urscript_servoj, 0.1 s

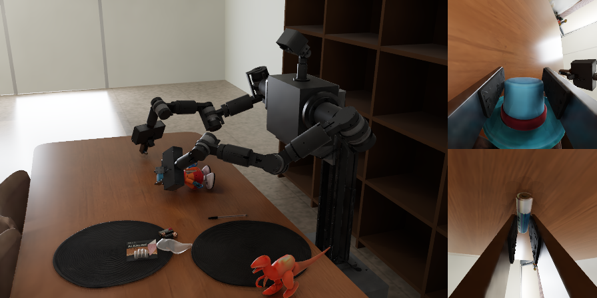R joints 161 -81 47 38 17 -95 80, 577 -535 33, 19 -40 -89, 91 42 0, 13. L joints -139 -111 136 -45 -44 41 -40, 599 -76 75, 37 -74 -56, -14 -65 75, 45. Camera 946 1679 845, -32 -88 -34, -94 34 0
servoj([2.8060, -1.4220, 0.8128, 0.6675, 0.3051, -1.6503, 1.4042]) # right
rq_move(216) # right
servoj([-2.4271, -1.9305, 2.3773, -0.7923, -0.7631, 0.7115, -0.6924]) # left
rq_move(122) # left

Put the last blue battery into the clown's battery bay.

servoj([2.7939, -1.4134, 0.8323, 0.8573, 0.3112, -1.7866, 1.3880]) # right
rq_move(238) # right
servoj([-2.4226, -1.9307, 2.3798, -0.7950, -0.7615, 0.7107, -0.6909]) # left
rq_move(142) # left
